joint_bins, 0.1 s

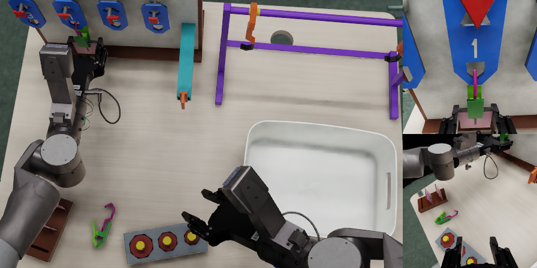R joints 50 55 -111 -127 61 3 -26, 240 20 164, 36 74 -57, 79 -57 -23, 43. L joints -4 26 31 -76 -31 -7 21, 550 265 97, 97 1 -26, 1 -100 -1, 49. Camera 124 9 975, 28 2 -96, 7 -100 0

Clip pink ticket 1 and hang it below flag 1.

128 128 128 128 128 128 128 161 128 128 128 127 128 128 128 143
